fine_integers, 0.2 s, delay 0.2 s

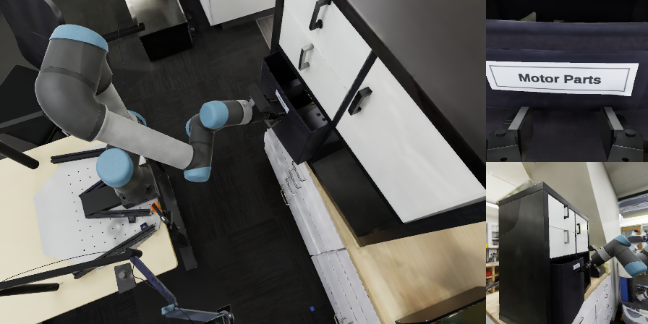R 581 -17 276, 81 9 -57, 11 -99 0, 45. Camera 275 -468 1231, 12 31 -94, 93 -38 -1
58078,-1676,27633,-27414,-1508,-14248,4485

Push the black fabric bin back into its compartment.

60544,-1431,27637,-27408,-1528,-14289,4463
